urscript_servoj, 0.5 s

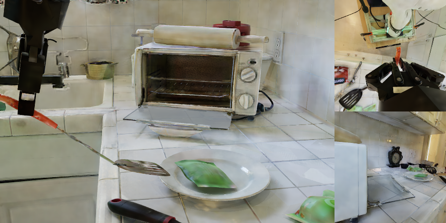R joints -11 -47 -12 -147 -4 88 -8, 225 -101 192, -20 15 -97, 16 98 12, 17. Camera 172 -631 330, 45 85 -29, 88 -47 0
servoj([-0.1891, -0.8220, -0.2174, -2.5595, -0.0764, 1.5274, -0.1432])
rq_move(206)

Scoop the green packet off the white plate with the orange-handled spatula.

servoj([-0.1887, -0.8294, -0.2163, -2.5603, -0.0253, 1.5340, -0.1479])
rq_move(255)
